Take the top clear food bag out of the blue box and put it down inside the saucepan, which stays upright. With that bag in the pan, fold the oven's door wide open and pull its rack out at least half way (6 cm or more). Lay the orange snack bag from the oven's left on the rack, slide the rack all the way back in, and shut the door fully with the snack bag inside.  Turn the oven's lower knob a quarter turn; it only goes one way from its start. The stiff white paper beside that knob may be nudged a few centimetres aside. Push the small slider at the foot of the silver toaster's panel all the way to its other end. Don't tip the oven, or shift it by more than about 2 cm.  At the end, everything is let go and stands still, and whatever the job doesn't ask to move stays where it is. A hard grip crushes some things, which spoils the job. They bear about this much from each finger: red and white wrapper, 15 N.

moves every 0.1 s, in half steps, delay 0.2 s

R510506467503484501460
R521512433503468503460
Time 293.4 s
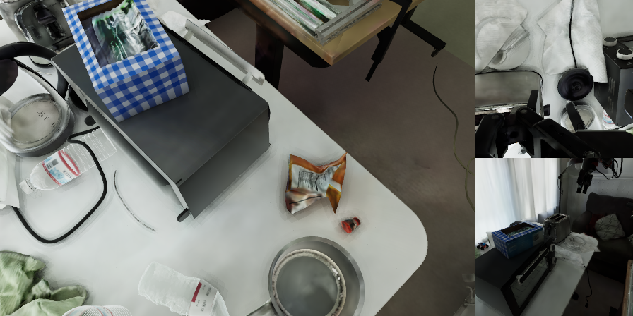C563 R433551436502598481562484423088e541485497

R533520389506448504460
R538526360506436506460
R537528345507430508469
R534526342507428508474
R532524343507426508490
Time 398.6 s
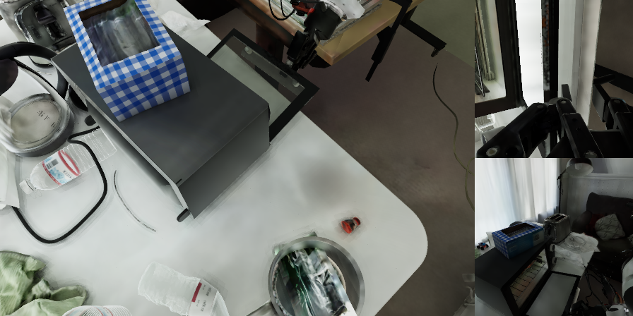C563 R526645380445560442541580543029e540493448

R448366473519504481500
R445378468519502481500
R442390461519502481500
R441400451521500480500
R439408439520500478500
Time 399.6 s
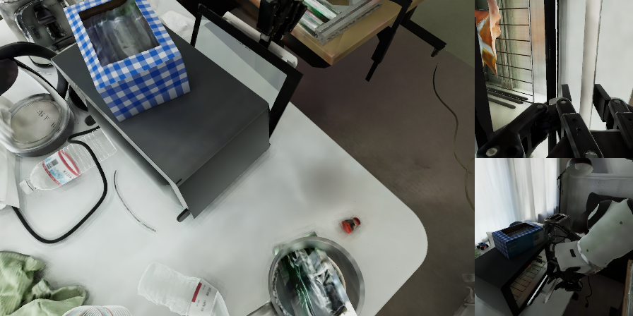C563 R509611367466588467561548563030e528484478

R439478428516500486500
R451486439515498488500
R451492437512498492500
R454498440510498492500
R459502444508498493500
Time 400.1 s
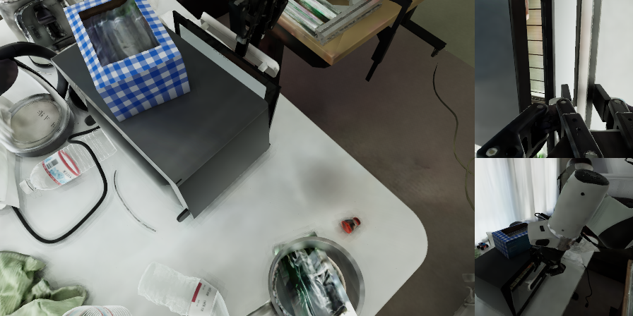C563 R500604358473592473565538566030e526485475

R462500445505498496500
R472498455
R482498466
R489496474
R493496479
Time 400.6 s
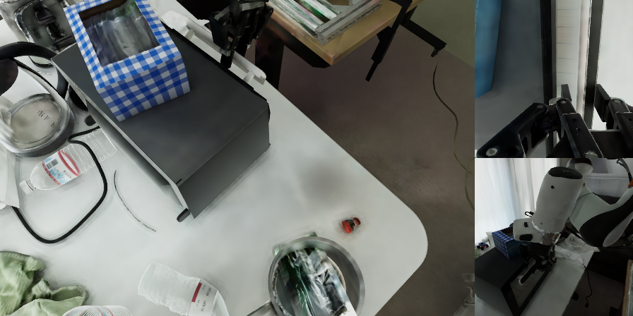C563 R495605353475594476565535567030e526486468

R503486490
R510476499
R517462507
R524448515
R527428522
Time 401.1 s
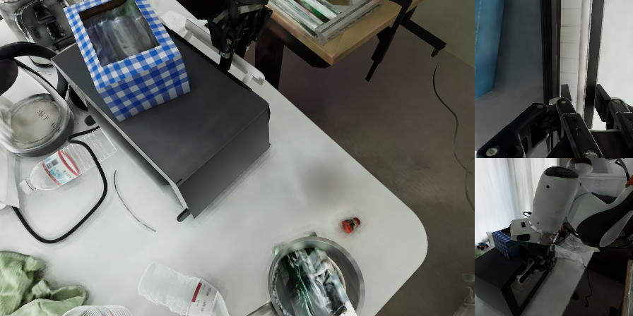C563 R495605352476594477565534568030e526486468

R529414528
R522430528
R517452524
R513476519
R512492515
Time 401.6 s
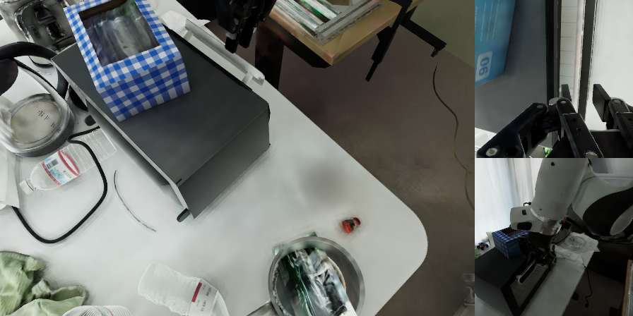C563 R498594354475594476565534568030e526485475

R512498515
R511496513
R506494511
R503492508
R500494506
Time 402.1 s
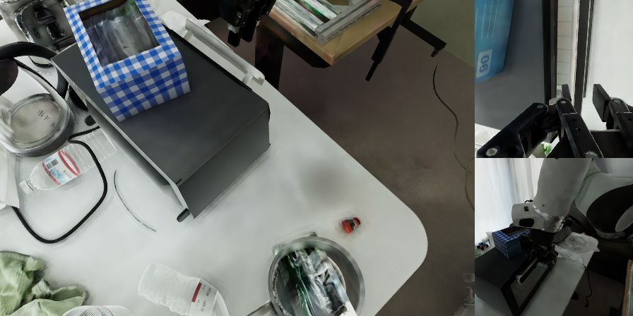C563 R499594355476594476565534568030e526484477

R497496503
hold
R496502499
R497504497
R497504497
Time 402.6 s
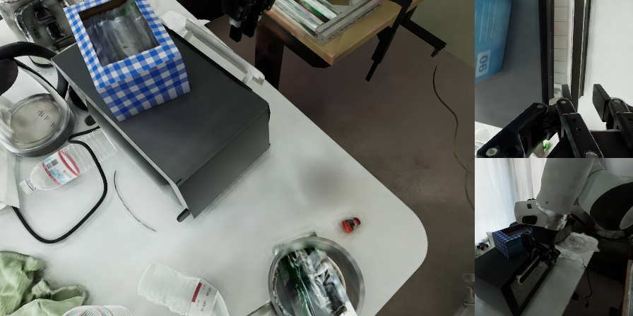C563 R499592356476594476565534568030e526484479

R499502496
R499502496
R499502496
R499502496
R499502496
R495516527498510511527
R490530556493518523527
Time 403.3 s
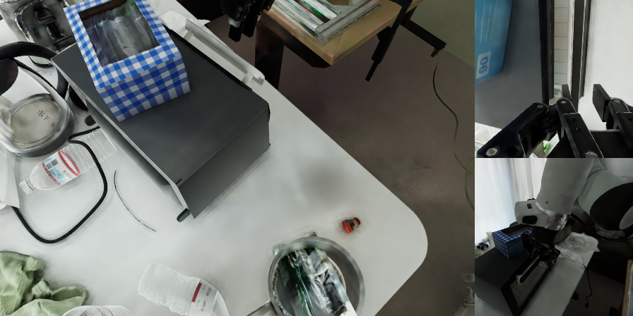C563 R499592356476594476565534568030e526484480

R482548595488530540526
R481558623484536550512
R473564628480542558500
R460566622477546563500
R442566594477548567500
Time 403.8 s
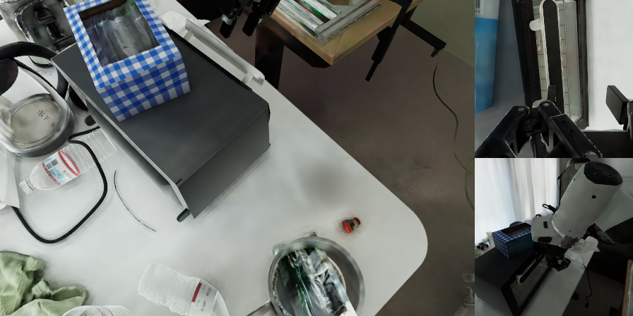C563 R496603370451585479566551554057e529484479

R429568565476548570500
R423580535477546569500
R421594510479544567500
R420606494479544567500
R420612483479544567500
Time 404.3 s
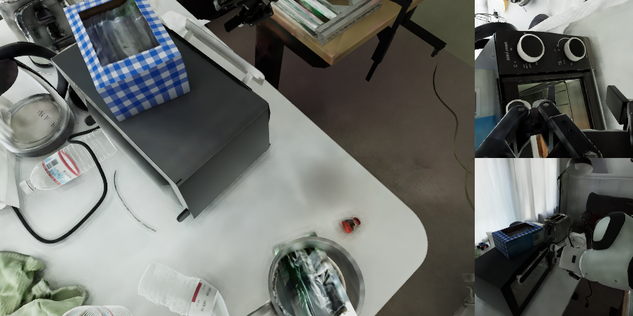C563 R484613389417556493552580529057e532486470

R428608476479538562500
R436600474482532559500
R456572471487518541500
R473540471490508527500
R490512472492500513500
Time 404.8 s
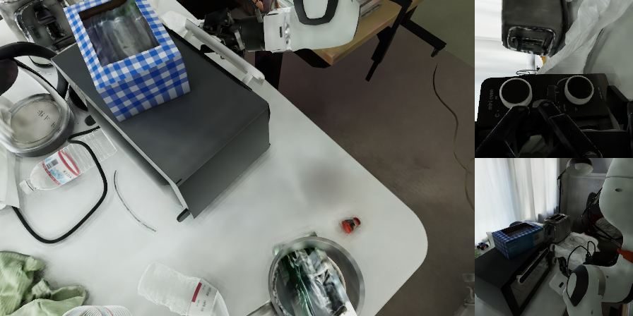C563 R471630393404522516524597510057e528503432

R498488475491496510500
R502482480491496505500
R502482487491496505500
R500486489493496505500
R500490494495496504500
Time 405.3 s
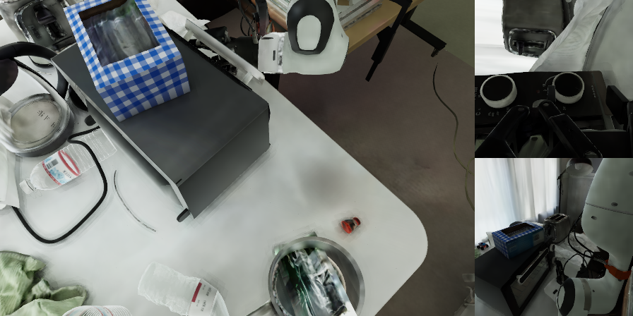C563 R469634390403515518517598507057e528512423

R499496498
hold
R497500503
R497500503
R497502503
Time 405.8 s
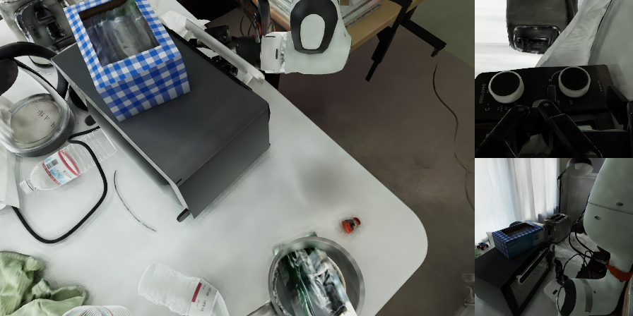C563 R469633389402514517515599505057e529512423

hold
hold
hold
hold
hold
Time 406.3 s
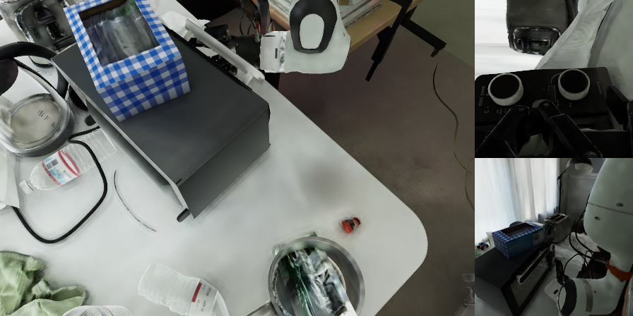C563 R469633390402514517515599505057e529512423

hold
hold
hold
R482502504
R466504505
R466504505
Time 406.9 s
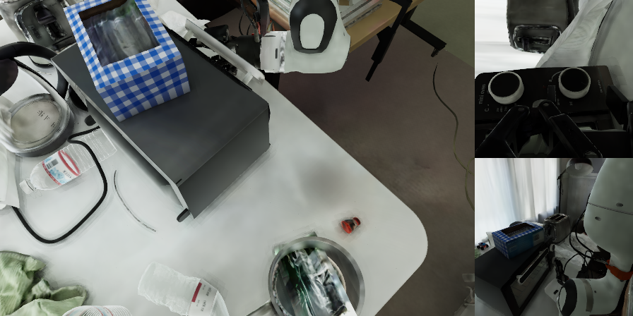C563 R468633389402513516515599506057e529512423

R462508507
R468510505
R472510504
R478510503
R482510504
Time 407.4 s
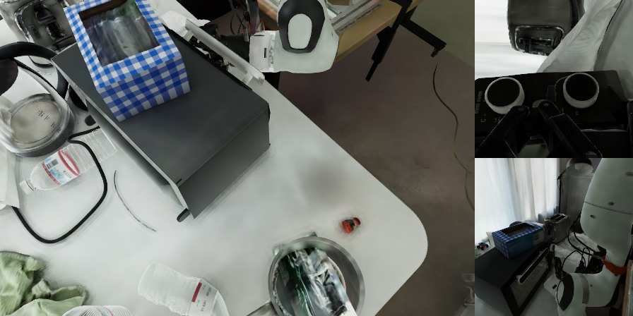C563 R462633390402512516514599506057e527512423

R484510503
R482510502
R480510503
R482510502
R488510502
